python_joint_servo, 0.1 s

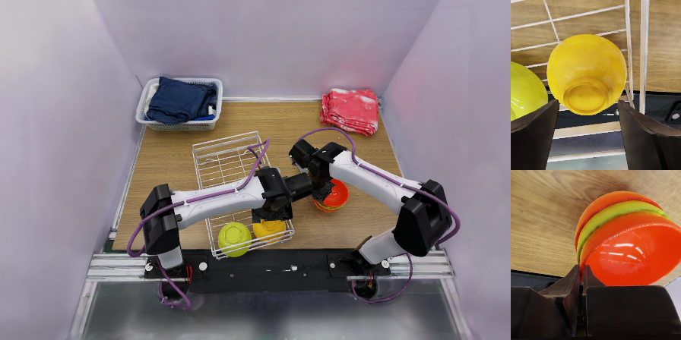R joints 38 89 67 -66 11 7, 204 -181 98, 12 -12 -98, 50 -85 17, 5. L joints -69 102 88 -71 -13 -74, 127 -9 126, 25 -1 -97, 9 -100 4, 64. Camera -112 45 855, 49 -1 -87, -1 -100 0
right.servo_j([0.658, 1.556, 1.169, -1.157, 0.186, 0.118])
right.gripper.move(0.005)
left.servo_j([-1.211, 1.772, 1.531, -1.231, -0.227, -1.291])
left.gripper.move(0.064)

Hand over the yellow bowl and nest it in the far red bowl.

right.gripper.move(0.000)
left.servo_j([-1.210, 1.765, 1.486, -1.193, -0.222, -1.292])
left.gripper.move(0.065)
